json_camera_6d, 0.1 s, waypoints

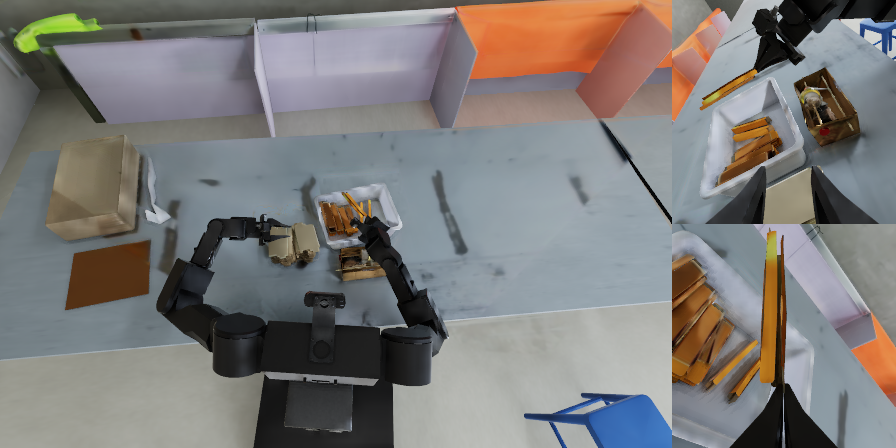R 120 -21 1327, -14 -61 78, 62 -67 -41, 1. L -168 26 1237, 94 6 33, -2 99 -13, 29. Camera 1333, 1 -51 -86
{"right": {"position": [0.120, -0.021, 1.327], "rotation": [-0.772, -0.422, -0.476, 0.619, -0.669, -0.411], "gripper": 0.001}, "left": {"position": [-0.168, 0.026, 1.237], "rotation": [0.331, -0.118, -0.936, -0.015, 0.991, -0.130], "gripper": 0.029}}

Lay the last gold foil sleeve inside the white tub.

{"right": {"position": [0.138, -0.034, 1.356], "rotation": [-0.676, -0.629, -0.384, 0.736, -0.563, -0.375], "gripper": 0.000}, "left": {"position": [-0.168, 0.026, 1.237], "rotation": [0.335, -0.119, -0.935, -0.012, 0.991, -0.130], "gripper": 0.030}}
